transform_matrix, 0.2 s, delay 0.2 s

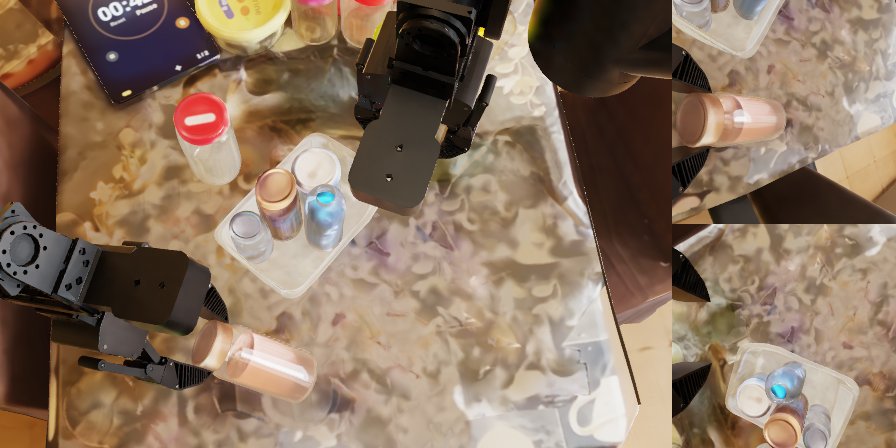R 417 -82 202, 7 -3 -100, 43 90 0, 50. L 262 126 134, -17 -43 -88, -94 35 1, 44. Camera 146 18 746, 33 -4 -94, -11 -99 0
right matrix: -0.902 0.426 0.070 0.417 0.425 0.905 -0.034 -0.082 -0.078 -0.001 -0.997 0.202; gripper: 0.050
left matrix: -0.308 -0.937 -0.168 0.262 -0.830 0.350 -0.434 0.126 0.466 0.006 -0.885 0.134; gripper: 0.044

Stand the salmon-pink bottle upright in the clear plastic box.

right matrix: -0.734 0.677 -0.051 0.417 0.675 0.736 0.045 -0.121 0.068 -0.002 -0.998 0.202
left matrix: -0.657 -0.736 -0.161 0.294 -0.714 0.677 -0.182 0.098 0.243 -0.005 -0.970 0.176; gripper: 0.000
